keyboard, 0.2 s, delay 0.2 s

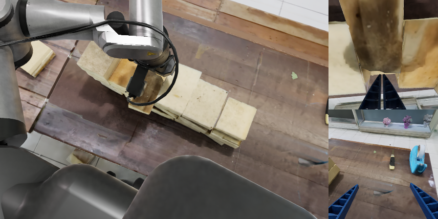R 500 638 -16, 9 57 82, 99 0 -11, 101. L -24 722 314, 4 100 8, -90 0 44, 3. Camera 885, 0 97 25, 100 0 0

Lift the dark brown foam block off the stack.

L> a22 s44 k1 q1 z62
